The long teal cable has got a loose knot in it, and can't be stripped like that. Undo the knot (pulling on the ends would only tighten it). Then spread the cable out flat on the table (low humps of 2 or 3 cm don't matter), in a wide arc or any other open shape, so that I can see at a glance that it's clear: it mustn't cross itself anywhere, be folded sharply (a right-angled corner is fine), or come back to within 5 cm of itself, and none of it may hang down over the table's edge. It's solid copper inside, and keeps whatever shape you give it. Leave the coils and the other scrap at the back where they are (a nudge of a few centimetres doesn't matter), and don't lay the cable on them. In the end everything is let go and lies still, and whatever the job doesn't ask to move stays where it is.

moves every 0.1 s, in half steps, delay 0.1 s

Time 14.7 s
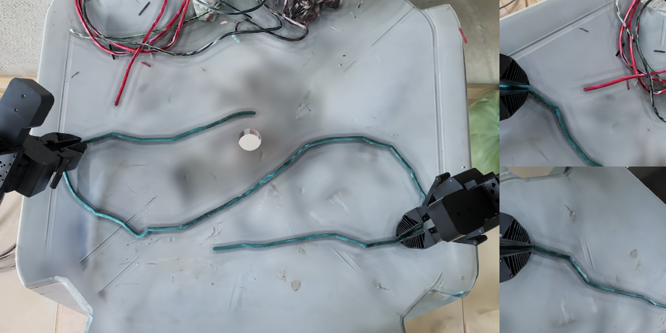C576 R558715275456587477454500589005e625620226 L432715309530586541581500441005e368633223

R511502507500494502496 L488506495498494502496
R504502504 L494504494
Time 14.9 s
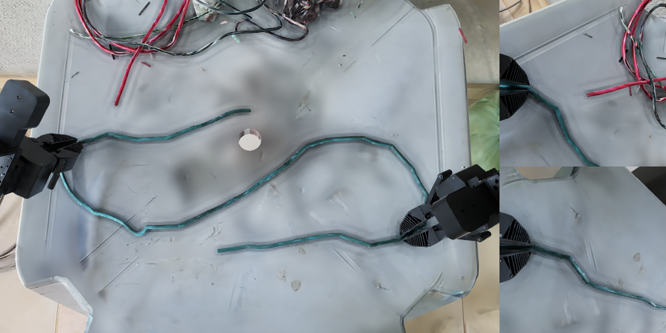C576 R559715276456586476452500588005e625620227 L432716308529586541582500443005e368633223

L496502496
L496504498
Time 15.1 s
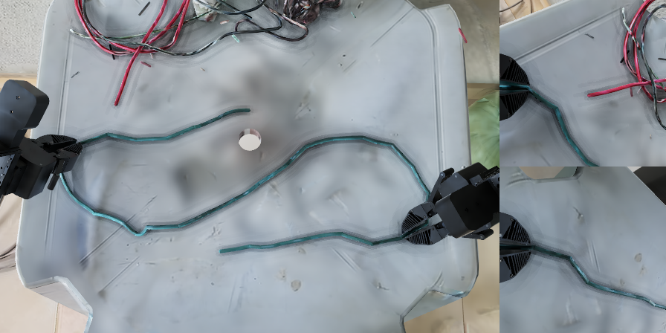C576 R559715276456586476452500588005e625621227 L431716308529587541582500443005e368632223

L496504498
L496502498
L498502498
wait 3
R510496523500486500496
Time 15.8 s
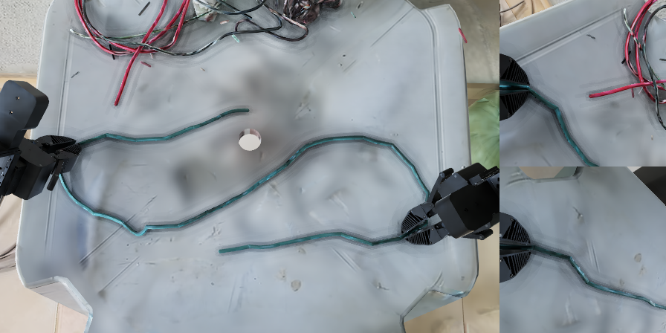C576 R559715276456586476452500587005e624621228 L431716308528587541582500443005e368632223

R522492548500474500496
R527492568504472498496
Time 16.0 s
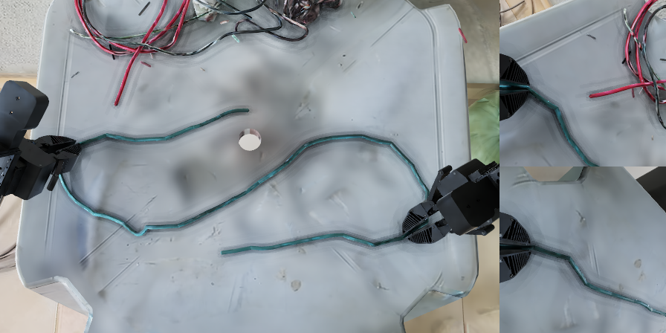C576 R561715279458586470442500582005e622623232 L431716308528587541582500443005e368632223

R529496568502472498496
R525498560502476500496
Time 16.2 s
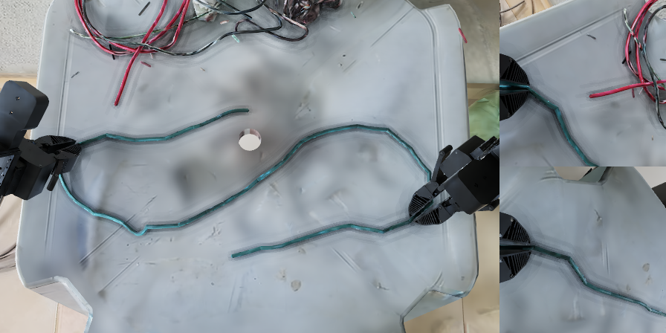C576 R564714285463586466433501574005e619626239 L431716308528587541582500443005e368632223

R522500554502482500496
R521500542500484500496
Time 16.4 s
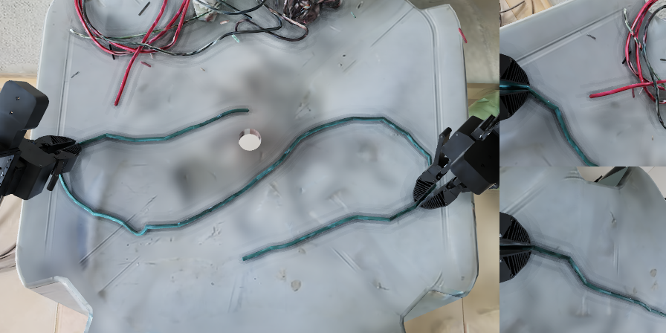C576 R566715291466586463427500569005e615629245 L431716308528587541582500443005e368632223

R510498525500492500496
R510500521502494500496
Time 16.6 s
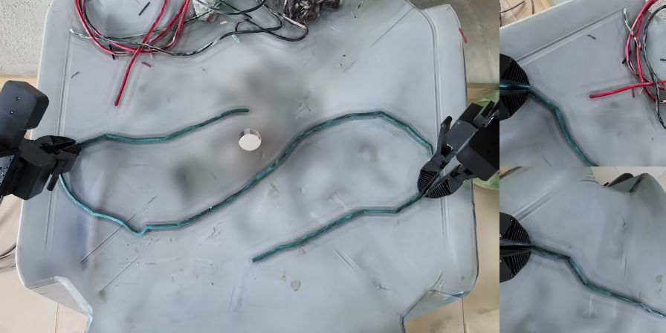C576 R567715293467586462425500566005e612630248 L431716308528587541582500443005e368632223

R510500521500492500496
R508500521500492500496
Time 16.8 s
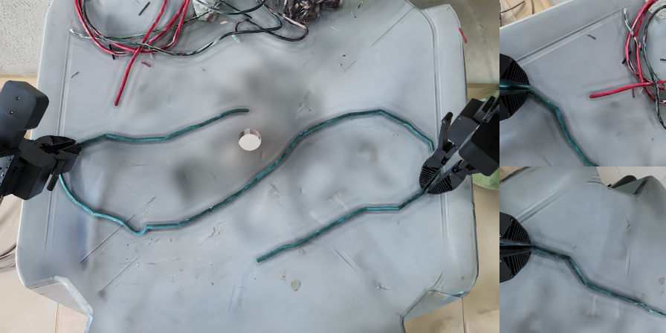C576 R568715295468586461422500563005e610631250 L431716308528587541582500443005e368632223

R508500519502494500496
R507500517500494500496
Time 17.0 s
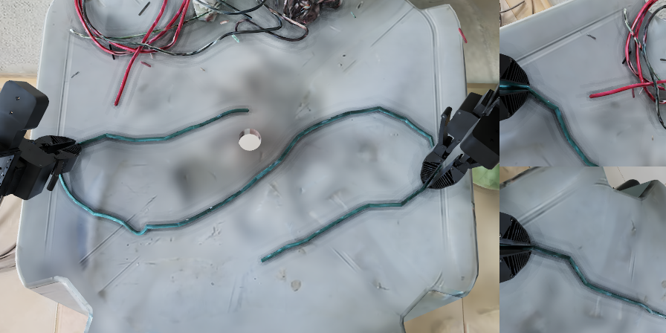C576 R568715297469586460421500561005e608632253 L431716308528587541582500443005e368632223

R507500515500494500496
R505500516500496500496
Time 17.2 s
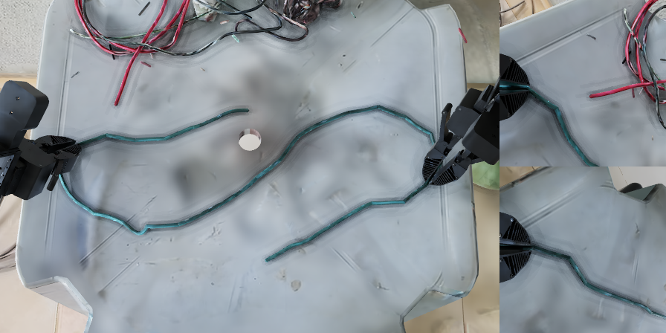C576 R569716298470586459419500559005e606633255 L431716308528587541582500443005e368632223

R507498513500496500496
R503498510
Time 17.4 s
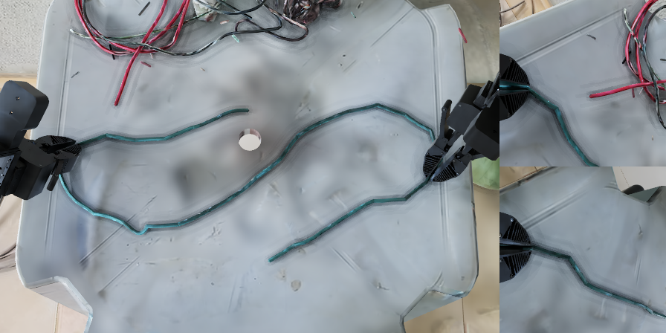C576 R570716299471586459418500557005e604633256 L431716308528587541582500443005e368632223

R500498504
hold
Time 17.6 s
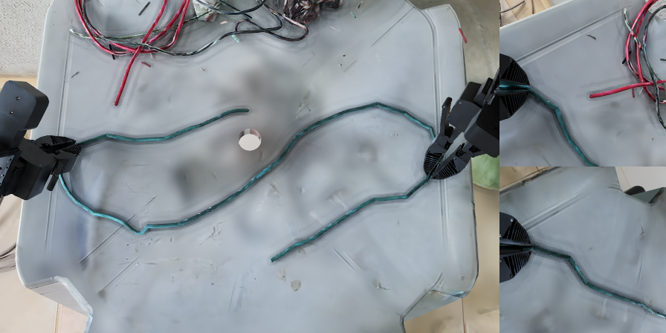C576 R570716300471586459418500557005e604633257 L431716308528587541582500443005e368632223

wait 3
R502498502500500500526 L500500500500500500526
R502496500500500500526 L500498500500500500526
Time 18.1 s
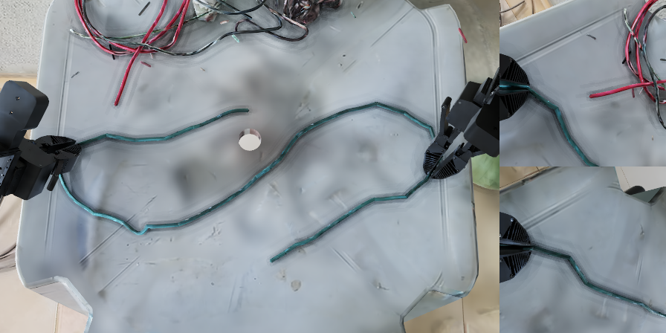C576 R570715300471586459418500557009e604633257 L431716308528587541582500443009e368632223

R500496500500500500521 L500496500500500500521
R500494500500500500508 L498494500502500500508
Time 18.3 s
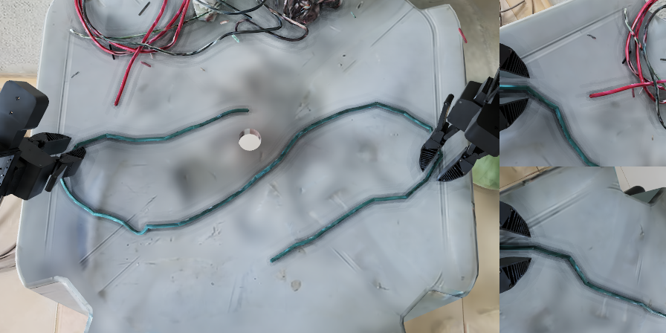C576 R570715300471586459418500557028e604633257 L431716308528587541582500443028e368632223

R502474500500500500506 L498474500502500500506
R502456500500500500505 L500456500500500500505
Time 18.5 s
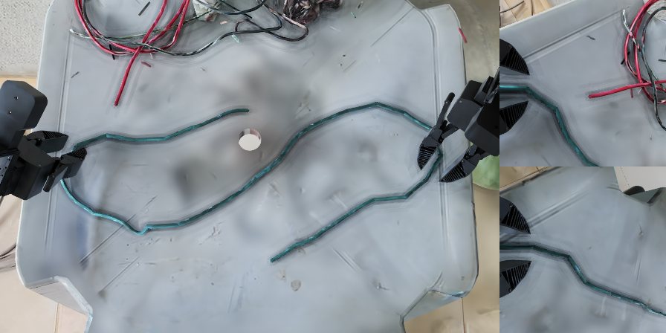C576 R570713300471586458418500557030e605632256 L431714307529587541582500443030e368631222

R508440497502500500507 L492436501500500500507
R511430493502500500505 L484426499502500500505
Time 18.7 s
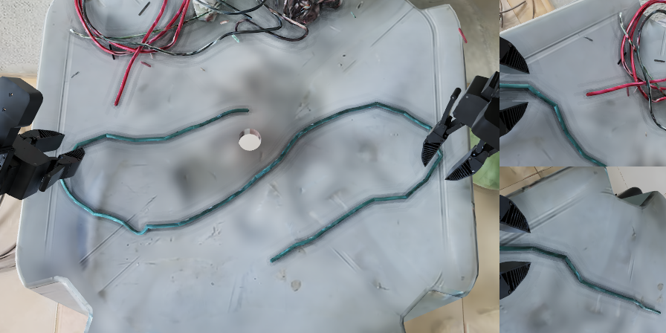C576 R570707299471586459418500557034e608629254 L431708307529587540582498443034e366626222

R527420484500500500506e538448473 L467418491504500502506
R536416477e540446467 L460418479
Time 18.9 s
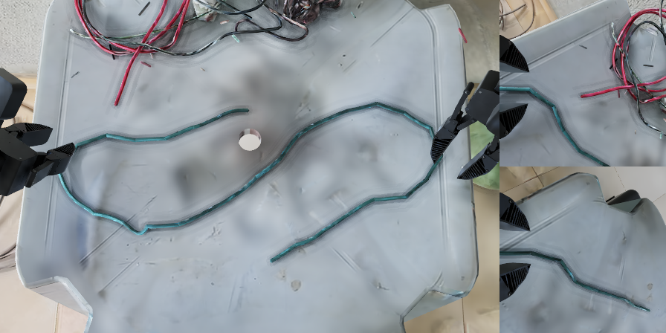C576 R572699298470586459418499558037e612624251 L428699306529586542583499444037e365614221

R529452486 L473454484
R506488498 L489492491
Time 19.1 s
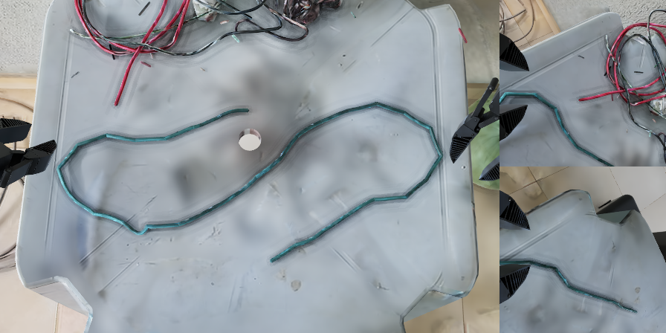C576 R576693296471587459418500558039e615621249 L424693305528586542583501444039e364603220

R498502498 L504504494
hold
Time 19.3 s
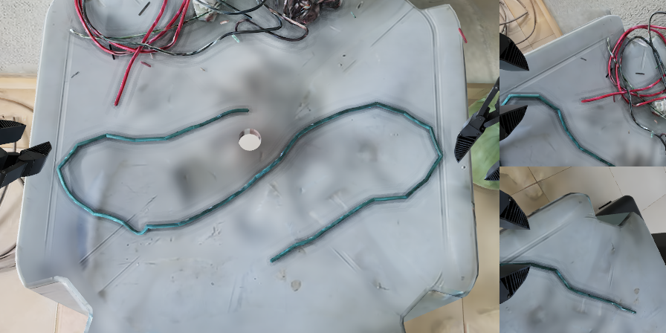C576 R576693296471586459418500558039e615620249 L424693304528586542583500444039e364601220

hold
hold
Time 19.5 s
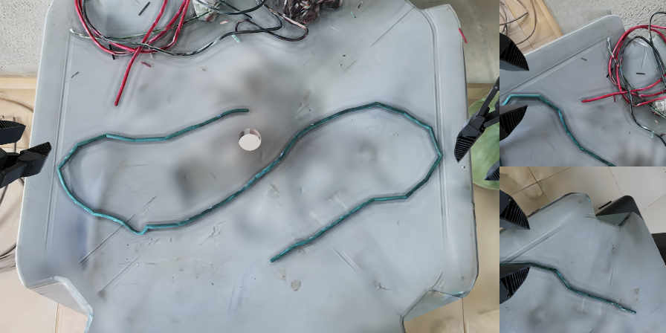C576 R576693296471586459418500558039e615620249 L424693304528586542583500444039e364601220

hold
hold
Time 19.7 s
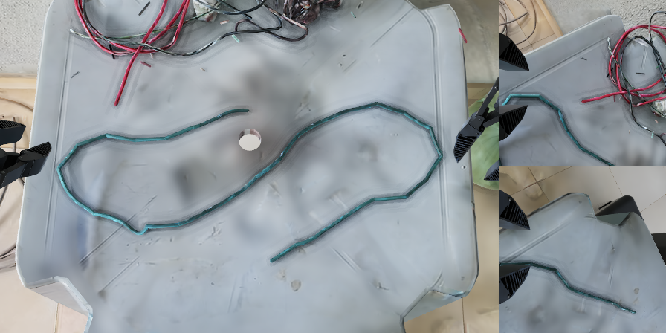C576 R576693296471586459418500558039e615620249 L424693304528586542583500443039e364601220

hold
hold
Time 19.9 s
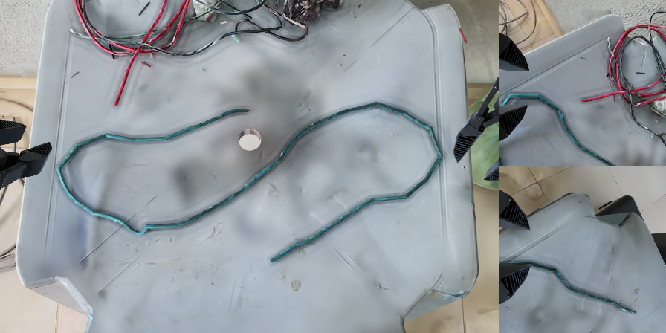C576 R576693296471586459418500557039e615620249 L424693304528586542582500443039e364601220

hold
hold
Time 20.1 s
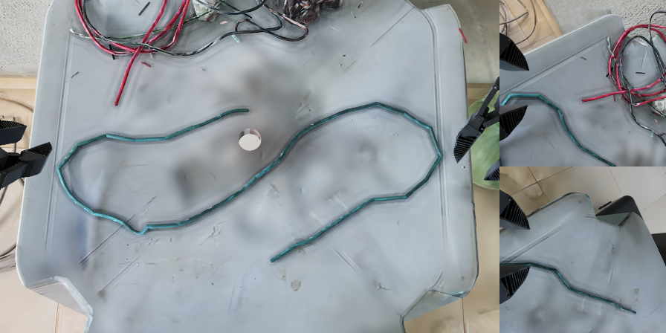C576 R576693296471586459418500557039e615620249 L425693304528586542582500443039e364601220

hold
hold
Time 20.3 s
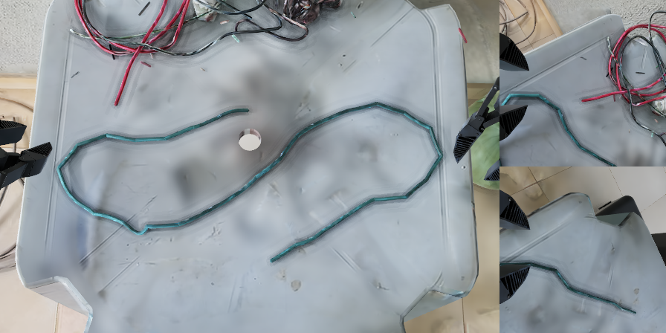C576 R576693296471586459418500557039e615620249 L425693304528586542582500443039e364601220

hold
hold
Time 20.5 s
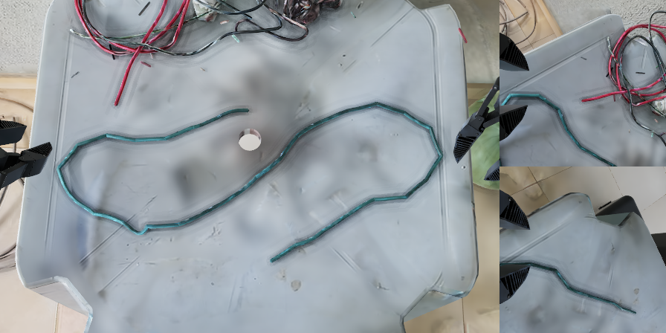C576 R576693296471586459418500557039e615620249 L425693304528586542582500443039e364601220

done
